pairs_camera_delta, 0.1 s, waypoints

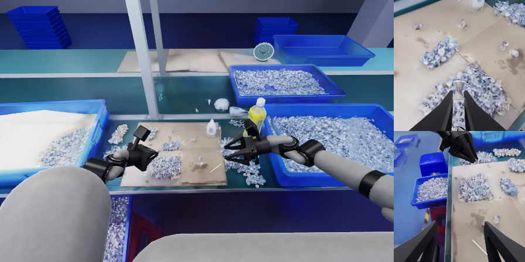R 108 74 667, -95 22 22, 3 -64 77, 49. L -160 86 739, 54 -2 84, 78 39 -49, 11. Base. Camera 691, 1 -70 -71

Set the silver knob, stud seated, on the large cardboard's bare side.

R: position x=+0 y=+0 z=-1 rotation rx=+0.3 ry=-0.4 rz=+0.0 grip=+1 | L: position x=-20 y=+0 z=+0 rotation rx=-0.8 ry=-6.8 rz=-4.5 grip=-11 | base forward=+0 left=+0 turn_left=+0.0
